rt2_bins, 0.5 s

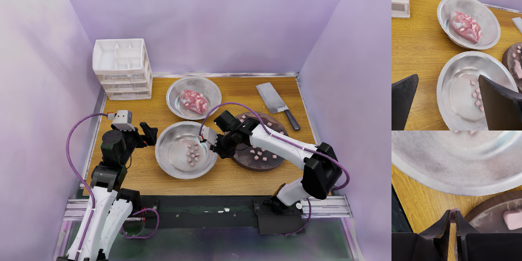R 197 -71 112, 3 41 -91, 98 -18 -5, 7. L 250 236 247, 94 -25 -25, -17 -94 30, 86. Camera -169 45 965, 50 -1 -87, -1 -100 0

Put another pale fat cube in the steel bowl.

0 127 182 118 130 127 128 255 128 128 128 128 128 128 0
